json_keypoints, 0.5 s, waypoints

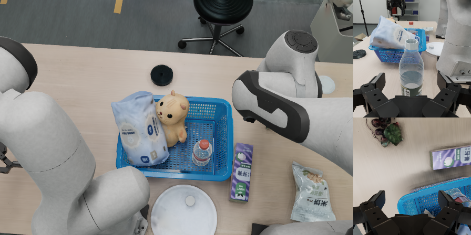R 376 -93 188, -1 10 -99, -99 16 2, 85. L 139 519 184, 19 -92 -34, -98 -20 0, 85. Camera -51 58 1055, 38 6 -92, 17 -99 0
{"right": {"points": [377.2, -105.1, 307.3, 428.1, -101.0, 186.7, 324.5, -84.5, 189.2]}, "left": {"points": [116.5, 629.2, 225.4, 87.6, 508.2, 184.3, 190.4, 529.1, 184.5]}}

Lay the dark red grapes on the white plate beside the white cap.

{"right": {"points": [422.0, -279.6, 208.7, 470.5, -298.5, 88.6, 373.5, -258.9, 88.9]}, "left": {"points": [116.8, 628.9, 225.7, 87.7, 508.1, 184.4, 190.7, 528.9, 184.6]}}
